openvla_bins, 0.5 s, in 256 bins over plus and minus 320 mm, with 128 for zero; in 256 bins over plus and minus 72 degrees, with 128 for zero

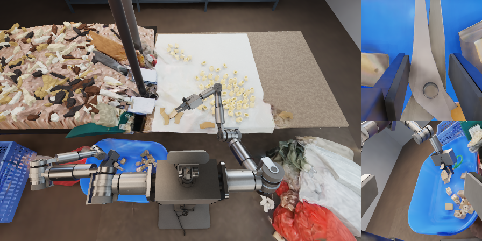R -19 -67 1178, -87 50 -1, -18 -30 94, 61. L -500 369 1436, 24 59 77, -41 78 -48, 27. Camera 1518, 0 -47 -88

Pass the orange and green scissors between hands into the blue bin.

128 129 130 128 131 127 192 128 128 128 128 128 128 0
